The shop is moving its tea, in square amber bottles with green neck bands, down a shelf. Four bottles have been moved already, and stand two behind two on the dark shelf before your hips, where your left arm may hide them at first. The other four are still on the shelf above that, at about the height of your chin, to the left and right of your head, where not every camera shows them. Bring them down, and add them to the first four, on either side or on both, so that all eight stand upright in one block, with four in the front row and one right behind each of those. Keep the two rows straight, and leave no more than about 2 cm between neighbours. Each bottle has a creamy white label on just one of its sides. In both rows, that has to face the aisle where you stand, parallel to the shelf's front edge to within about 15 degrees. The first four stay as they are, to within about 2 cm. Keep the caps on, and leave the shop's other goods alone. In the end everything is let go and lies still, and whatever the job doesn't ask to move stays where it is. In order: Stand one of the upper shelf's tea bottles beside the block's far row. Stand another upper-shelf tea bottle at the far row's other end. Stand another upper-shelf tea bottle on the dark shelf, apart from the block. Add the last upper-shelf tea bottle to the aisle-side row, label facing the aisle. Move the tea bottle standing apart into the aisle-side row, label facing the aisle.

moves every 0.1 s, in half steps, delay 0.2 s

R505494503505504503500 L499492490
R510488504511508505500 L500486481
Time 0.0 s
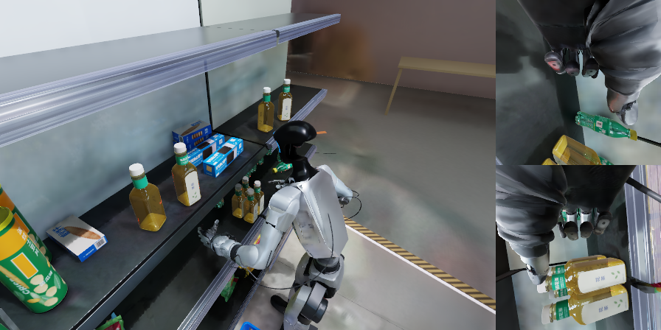C535 R529703491407481469536465413065e600681452 L458703426540513591418549529065e504668364

R519476507521516508500 L503472466503502502500
R527468510529520511500 L502462459505504503500
R530458512535524515500 L503452450505504503500
R533454511538526515500 L503444447507504504500
R534454510539530513500 L505440444507504504500
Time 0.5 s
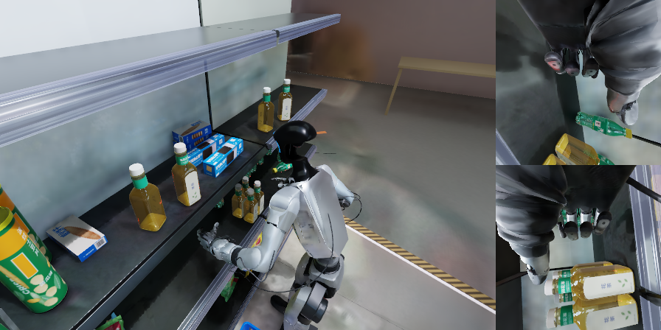C535 R532699492405478476529477407065e600681448 L458699419541513590418549530065e506664360

R533452507537530512500 L505438444506504506500
R532452506537530512500 L505436444506504506500
R531450503539528510500 L505434444506504506500
R528450504539530510500 L506434442505502508500
R528450504537530509500 L509436442505502508500
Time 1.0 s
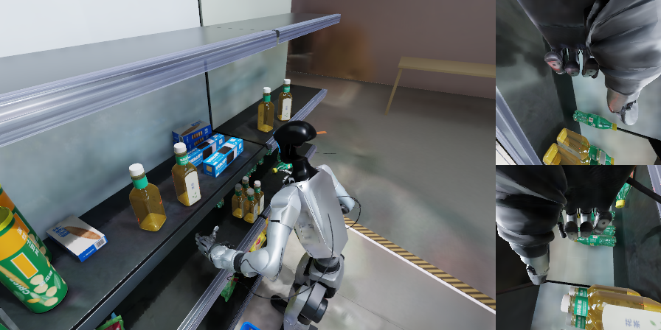C535 R539690495404473491508505400065e598683441 L461689406543512590419548533065e510654351

R524448503537532509500 L509436442504502509500
R524446503537532509500 L510436443502502508500
R521446504535534508500 L511434441501502510500
R520446506535534505500 L513436442499500509500
R517444506533536504500 L513436442498500511500
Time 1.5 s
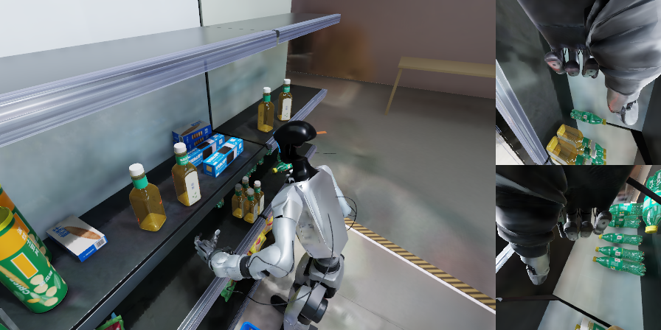C535 R545680496406467506484528405065e594686436 L464678393544512589418546534065e515644345

R516444508531536503500 L517436442498500511500
R515444510528538504500 L519436441498498511500
R514442511527538503500 L520436439496498510500
R513438513525540502500 L522434438495496511500
R514434516523542501500 L523432437493496512500
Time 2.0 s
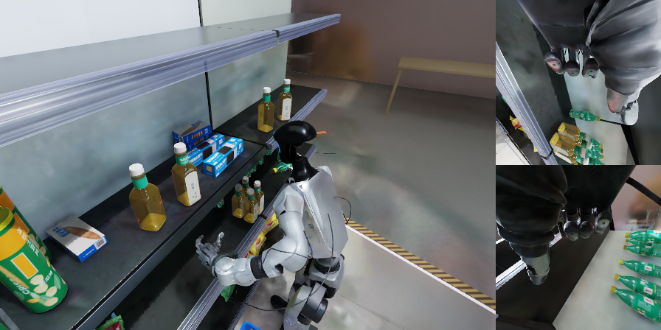C535 R549667498413458524456549425065e586690433 L469665379544516589416542534065e524632343

R515430517523542501500 L526430433493494512500
R517426518521544501500 L525426435490494512500
R519418522516546501500 L520422439490492512500
R522412526513546501500 L516420444489492514500
R525400532509546501500 L506420454490492512500
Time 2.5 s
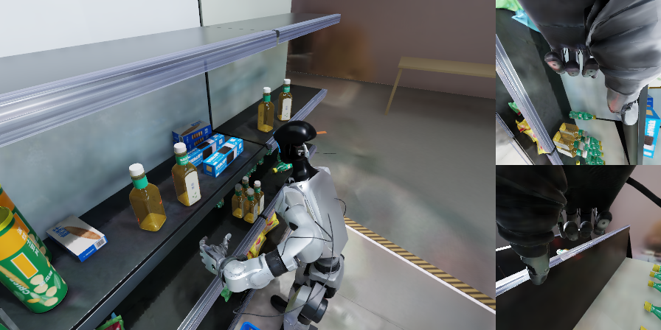C535 R553652502424450542435559452065e576693436 L475651367541523588413538531065e532624344

R526392538506546499500 L499420461490492512500
R525386547494540498500 L486416474490492515500
R521390556485534498500 L476410482490492515500
R516398560472520499500 L465406492491492518500
R506408561465508499500 L462404497492490516500
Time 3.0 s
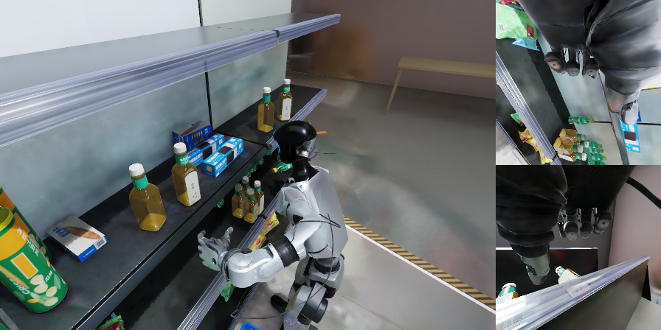C535 R558627510441446560423561480065e563693454 L476635360537532587409533527065e534617346

R493418564455494500500 L460402503494490517500
R478422569453486499500 L458404507494490517500e474482507
R464436567449478498500e476370579 L458402511497492519500e472488506
R460442560451476495500e484370556 L458406514495490518500
R458452552450472492500 L460408518497488517500
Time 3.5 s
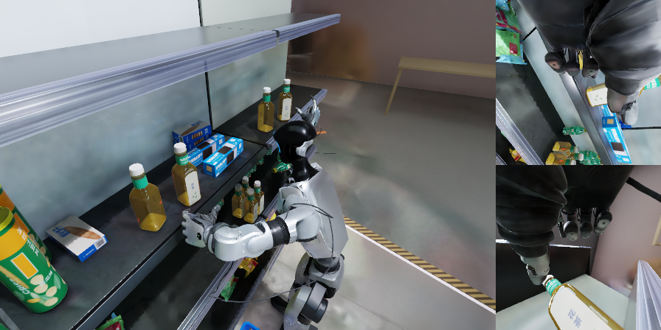C535 R561603522444460572422553468065e554673484 L467616362532540586406524524065e528610349

R458456544451472491500 L461408520500488519500
R461464535454474490500 L464410523504488519500e469486516
R464472527459478490500 L468418520504490519500e470490514
R469482518469482490500 L477436509502488515500
R474486512473486490500 L482448505501488513500
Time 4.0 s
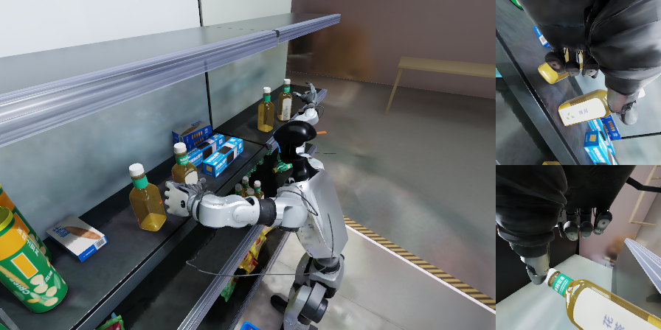C535 R556591530429482568431537438065e552647491 L458599370525544586403514521065e520606353

R477486507478486491500 L486454503504490512500
R483484504481490493500 L486460503504492509500
R481488504484490492500 L490464501504492509500
R482492503488494493500 L495470497503492507500
R486494500490494494500 L496474495503494507500
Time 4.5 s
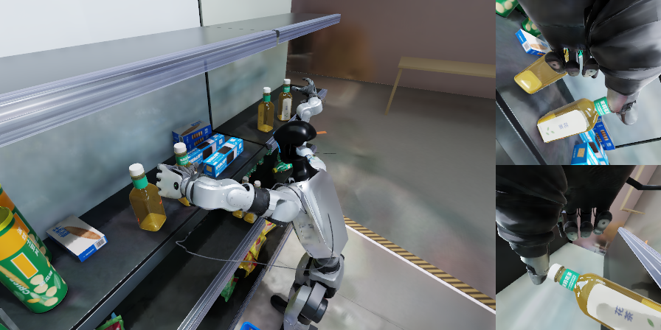C535 R554587532422495562439526425065e553635490 L454591374520545587402508518065e516604355

R488492497492496495500 L495476497503494507500e492504502
R492490495492494495500 L495476497505494508500e493504500
R490490496492496495500 L494478494501490506500
R490490496492496495500 L494480491502490504500
R489494495494498494500 L495484490502492504500
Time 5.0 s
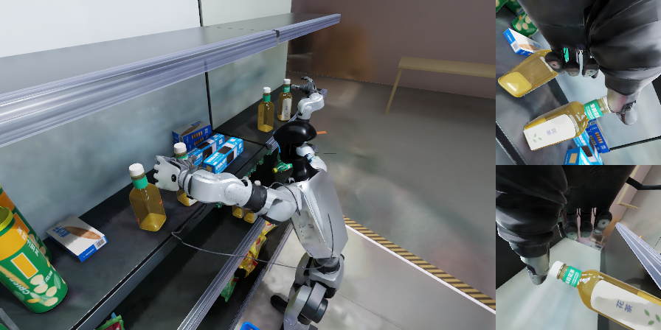C535 R553586532419500559443521421065e553630489 L453587376519544588402504519065e513604356

R490496496e510492499 L499488487501492503500
R492496497e509498501 L499492487499492502500
R490494496 L500494488499492502500
R489494495 L501494487501494503500
R495496497 L500494486501494503500
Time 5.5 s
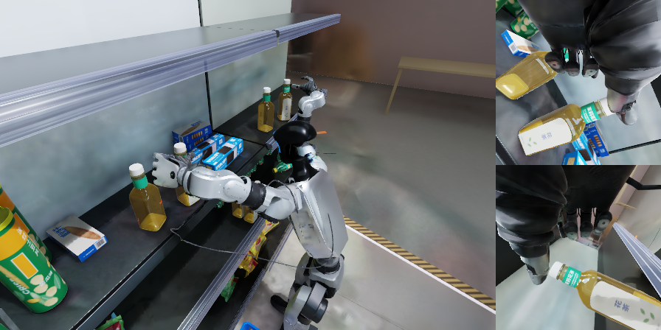C535 R553585532419503558443519420065e554628488 L452585376517543589402503518065e513603357

L499498487
L500498493
hold
hold
hold
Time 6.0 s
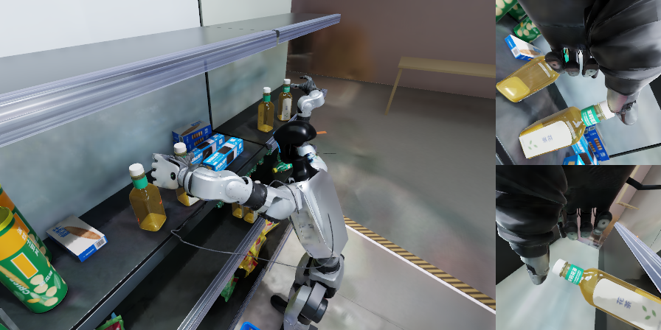C535 R552585532419504558444520420065e554628488 L452585375515543589401502515065e513603357

hold
R495506508 L494502506498506499500
R485512516499504502500 L489504510498512496500
R479516522498506503500 L489508521495516497500
R479514522498506503500 L495506527492516502500
R482514522 L500508533491514504500
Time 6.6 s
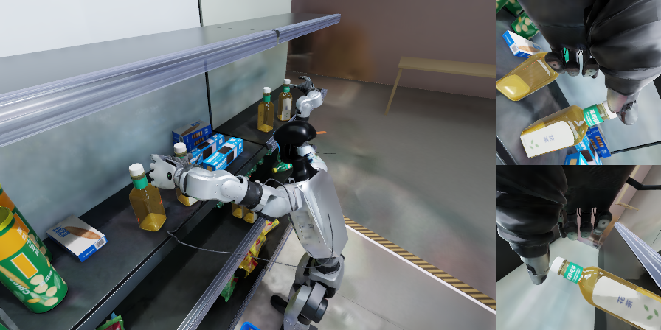C535 R551586533419504559443520420065e553628488 L451586376518544588402505518065e510603358

R480512520496504502500 L501514536491510504500
R481512519 L504514535492508502500
R481510519 L502518534490504501500
R484510518 L503516533491502499500
R482508517499502502500 L507512530494502501500
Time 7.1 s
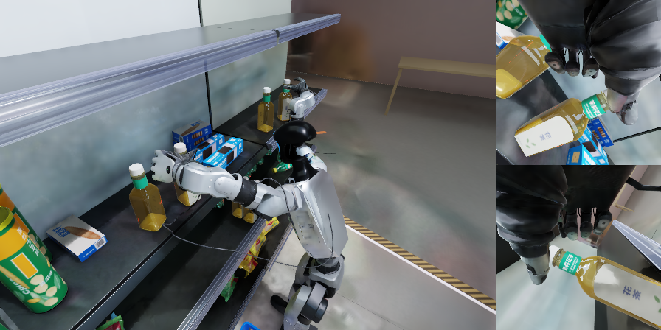C535 R546589538421505561440518422065e549630488 L450589383525550583404505526065e509603359

R482508517 L507510530496502500500
R483506515 L508510529
R491504511499500502460 L504504519500500500460
R497502505500500500460 L504500509502500501460
R499500502502500501460 L501498503503500499460
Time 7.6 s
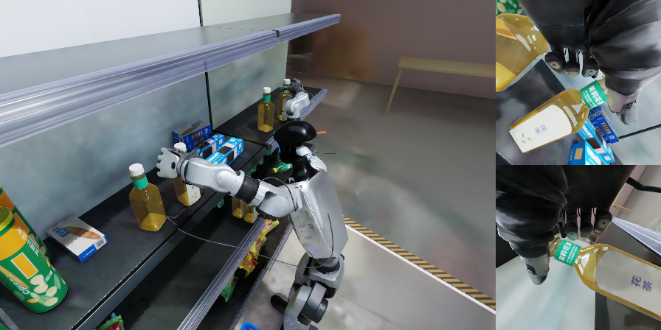C535 R542590541422505562439517422056e547631487 L451592389526555580404506527055e512603358

R500498500502500501474 L502496501503500499474
R503498499502502501478 L502496501503500499478
R504498500500502500479 L502496501503502499479
R504498500500502500479 L502498501502502501479
hold
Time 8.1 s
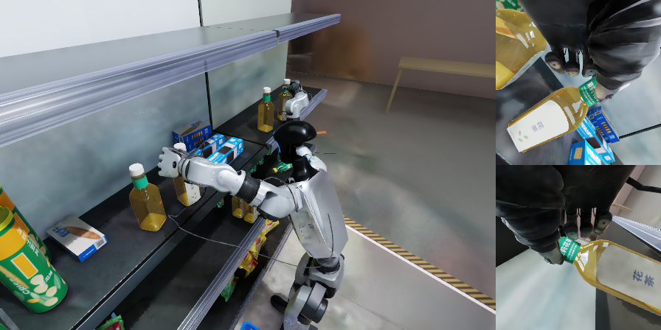C535 R541591541421505562440517422024e547631487 L451592390525555580404506526023e513603358

R503486499 L502484501
R504474498 L503472502
R506462494 L508458498
R511454490505502496490 L514448492503500507490
R507466493505502496490 L513456491504498509490
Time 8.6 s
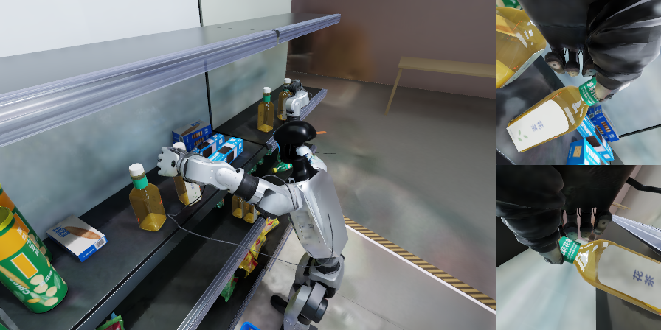C535 R541589542421505561440514421023e547628486 L451591390528554579404509527023e511602359

R502480494506502494490 L509470494502498508490
R497488493507500497490 L505484496501498506490
R498486492507500497490 L503486495501498506490
R498484492506500499490 L503488495501498506490
R500486493 L503488495500498507490
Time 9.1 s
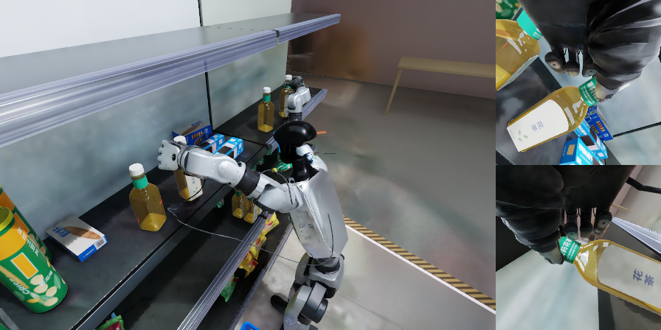C535 R542586542422506562439514422023e547624484 L452587390528554580404509528023e511600361

R500490496 L502490497501498506490
R500492496 L499492497
R500494496 L499496497
R501496498
hold
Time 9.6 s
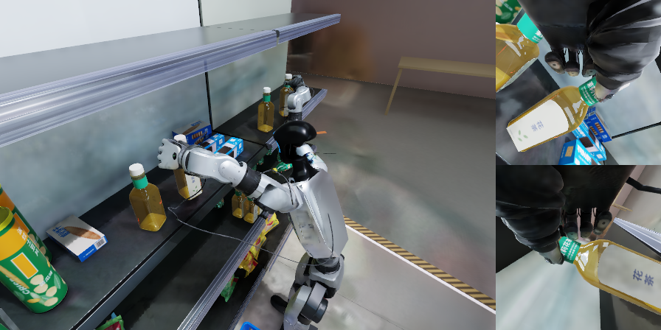C535 R542585541422505562440516422023e547624484 L453585389526553580404506527023e511600361

hold
hold
hold
R520500498 L517498485497498501490
R542498498503502499490 L534494469497496501490
R561498496 L548498454497494498490
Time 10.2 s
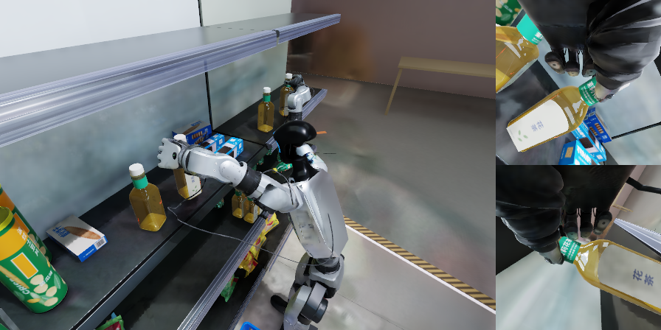C535 R543584541422505562440516422023e548624484 L453585389525554580404505527023e512600361

R568496493 L549504448497492493490
R567500491501502498490 L548516447498490492490
R567506491501504498490 L549518446498490492490
R566514492 L546532449498490492490
R559516492501502498490 L540542452496492491490
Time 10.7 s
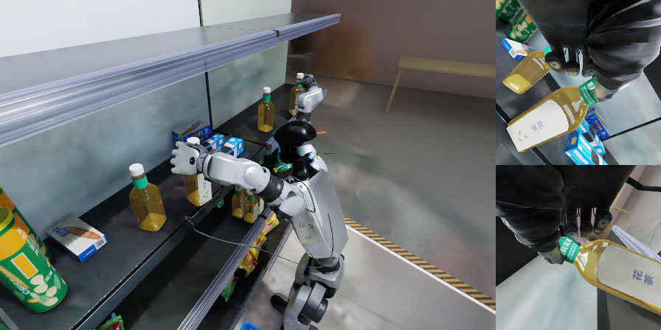C535 R557584540423503564438517424023e555625487 L465582378519555582402502521023e522601356

R555526495 L534556458496494491490
R552536497 L526566462498494489490
R542546501 L520576472496496491490
R534552503 L514580478496496491490
R524558503499494502490 L507582485495496492490
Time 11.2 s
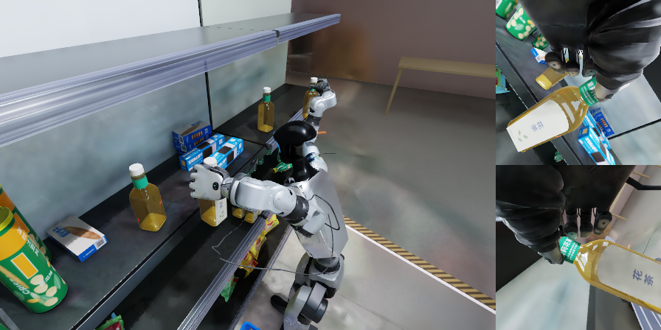C535 R573589539426504567434518427023e563631490 L476590366513553584401502514023e533609350

R522560502500494504490 L504584490495496492490
R514562500500492507490 L501586498494498491490
R517560496502492508490 L502586501493498493490
R516562494504490509490 L500586507493500493490
R521562490504492512490 L500586512493498493490
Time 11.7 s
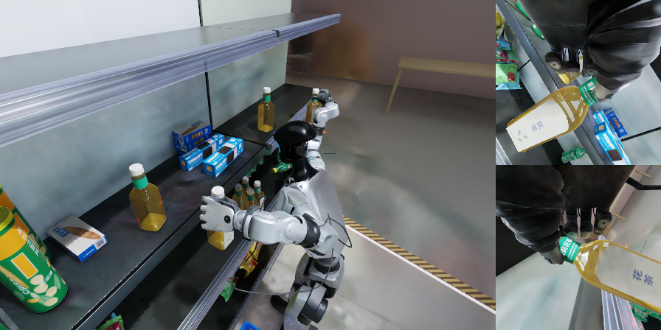C535 R576603540424508565437519424023e569643492 L479606359508552585400503508023e542622347

R517566487504492509490 L498584518492500495490e525532506
R522562483505496508490 L499582521492500495490
R516562482502498504490 L500582526493500496490
R510558480503496502490 L500580531493502496490
R503558481504496500490e496556483 L497578538492502497490
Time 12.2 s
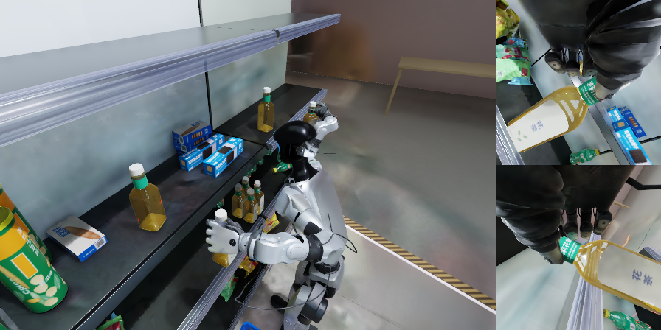C535 R575619539418505557444516419023e565657491 L480625359503551586400504501023e548633347

R497556479504492500490e498558480 L496578540490502496490
R488550478504490500490 L494574546490502496490
R488544478506490502490 L493572552490506496490
R479546477506488499490 L487566558492506497490
R476544478507488497490 L485562561492508497490
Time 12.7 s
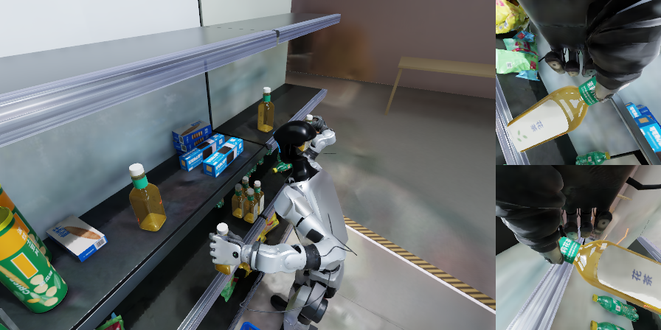C535 R572635537414504551450514415023e560670487 L479642364499551586400505496023e552643351

R471538479508488498490 L482554569491508499490
R470534481508488498490 L481552571492508497490
R465532480508486498490e495538464 L478546576492510497490
R464530482508486495490e497536463 L477542578491512499490
R458528480508484498490 L479538582491514499490
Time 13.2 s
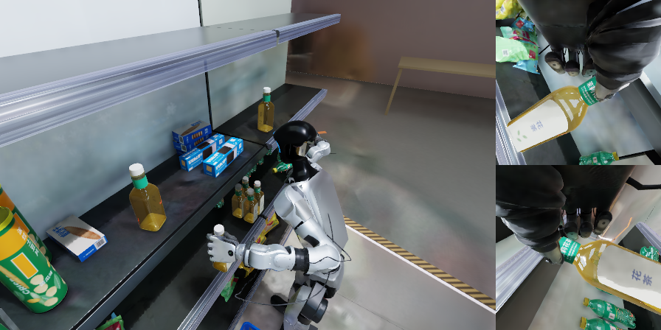C535 R564649533409504542459513410023e554679479 L475655375499551586400506496023e550652352

R457524482508484498490 L482534581491514499490
R455526481508482498490 L485532583491514499490
R457524482509484496490 L485532583492512502490
R455522481508484498490 L489530585492512502490e448510488
R452524482508484498490 L492528587491514504490e444508491
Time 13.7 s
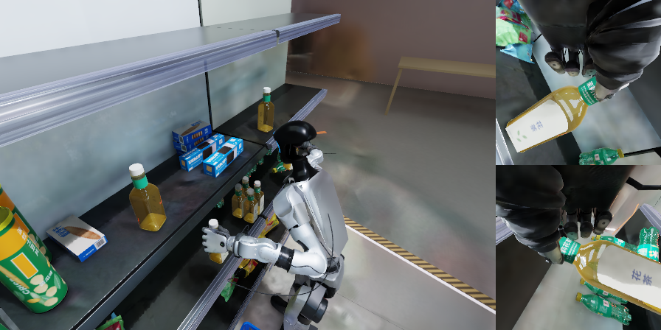C535 R554658530405504531469512406023e550686470 L469663387503551586400508499023e543658352

R452524482508484498490 L498528589493514503490
R448524481508482498490 L501524588495512504490
R449520480508482498490 L505524586494512506490
R447520479507482500490 L508522585493512507490
R447520479507482500490 L512522586493512507490
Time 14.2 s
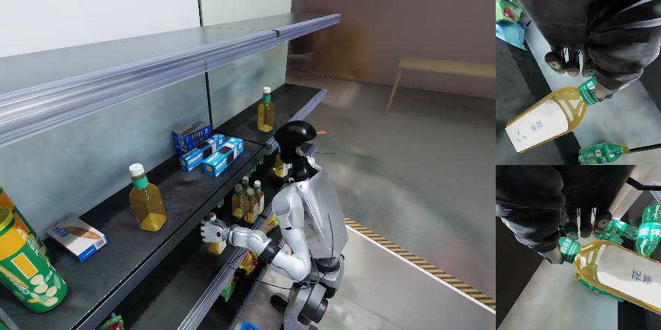C535 R541669525402504519482512402023e546689460 L464672405506552585400510501023e530664353

R447520479509482501490 L513522584494510506490
R452518479510484499490e511510471 L517518582494510506490
R452516479509484501490e512510474 L519518578496508507490e459520531
R455514481509486501490 L522516573495508508490
R453512480508486503490 L523514572496508510490
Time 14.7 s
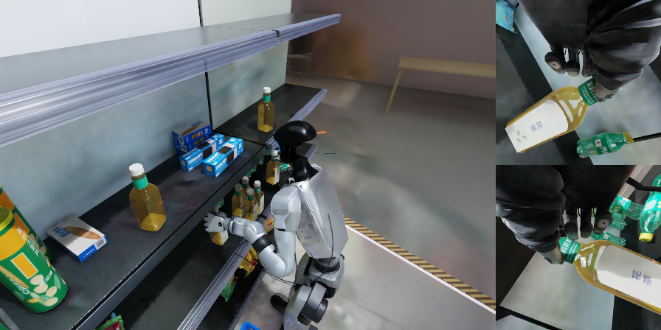C535 R529677520400505507493512401023e545691452 L465679422509553584401511504023e521671361

R458512480508488503490 L523508569498506511490
R461512480508488503490 L523506564498506511490
R464512482509488501490 L522504559500506512490
R466512483507488500490 L521502556500506512490
R467510484507490500490 L521500553501504510490
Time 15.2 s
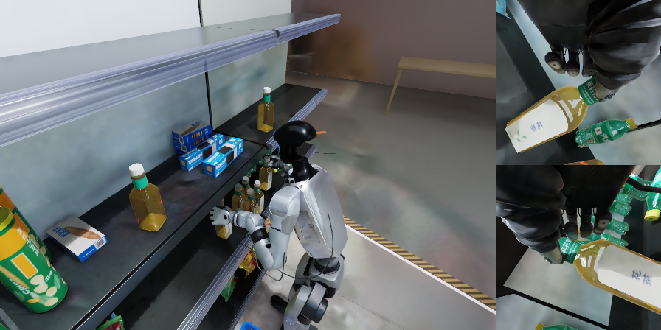C535 R519684515400504498502512401023e545691446 L468686436510555583401511504023e516677370

R469510482506490502490 L521496553502504511490
R470512484506492502490 L521494549502504511490
R472510485507492500490 L519494548501506513490
R474510486507492500490 L519492545501506513490
R477508488507494500490 L517490541504506512490
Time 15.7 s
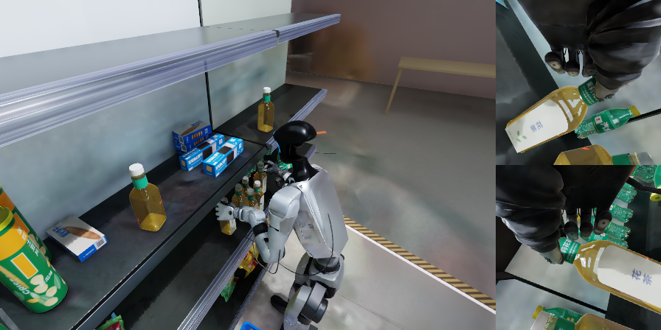C535 R512689511400504491509512401023e545691444 L472692446509556582401512503023e516680379

R485502493506496502490 L512482529504506512490
R488500493506496502490 L511478528506506513490
R490500494506496502490 L510476530506504513490
R490500494506496502490 L510478530507506511490
R492498497506496502490 L508474524507506511490
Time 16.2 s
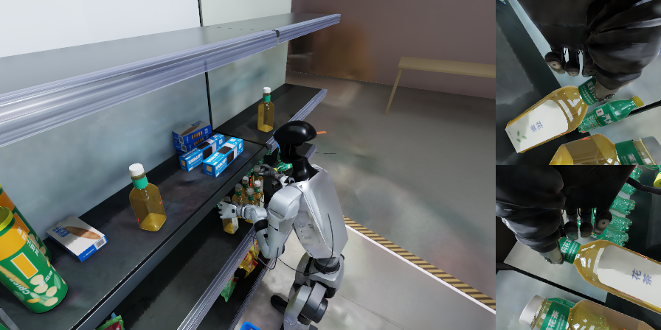C535 R507693508401504488512513402023e545691443 L474696452508558581401511502023e516681384

R495496497506498502490 L508472521509506513490
R493496496 L509472523509506513490
R493496496504498500490 L510474525509508513490
R490498496504496500490 L510476525507508511490
R496494500506498502490 L508476521507508511490
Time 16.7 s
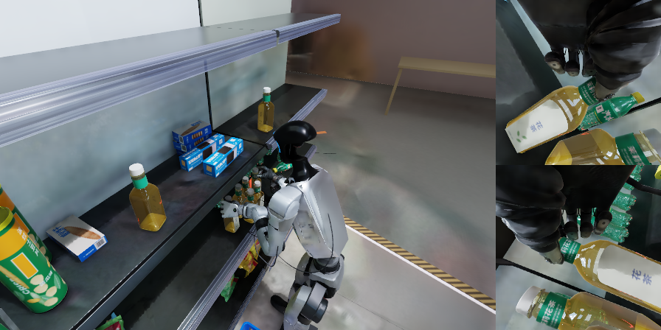C535 R505694507401504487514513402023e545691442 L475697454508558581401511501023e517681386

R499492502506498502490 L508474517505506510490
R502488504506500502490 L507474511504506509490
R503488502506498502490 L507474511504508509490
R503488502506498502490 L506474509504508509490
R505488503506500502490 L506474509504508509490
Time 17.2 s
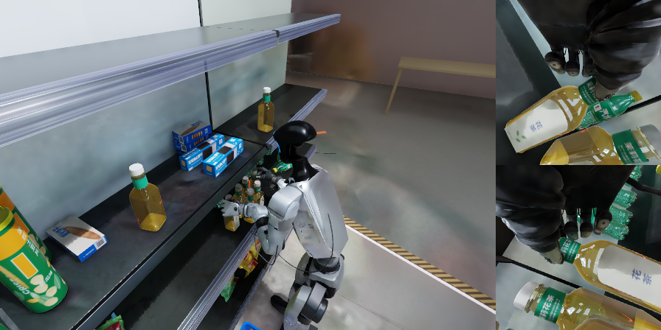C535 R504696506401504486515512402023e545691442 L476697456507557582401510501023e517682388

R502488504 L505476508506504509490
R502492504 L502480508506504506490
R502496501 L500486504504502505490
L499490502
L499496502
